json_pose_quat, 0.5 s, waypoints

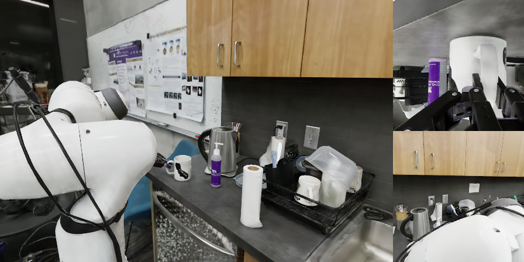R 530 493 65, 64 -63 -44, 70 72 0, 17. Camera -104 -398 517, 66 71 -24, 73 -68 0
{"arm": {"position": [0.530, 0.493, 0.065], "rotation": [0.490, 0.320, 0.787, -0.198], "gripper": 0.017}}

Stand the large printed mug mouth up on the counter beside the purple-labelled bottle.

{"arm": {"position": [0.529, 0.494, 0.064], "rotation": [0.484, 0.318, 0.790, -0.199], "gripper": 0.037}}
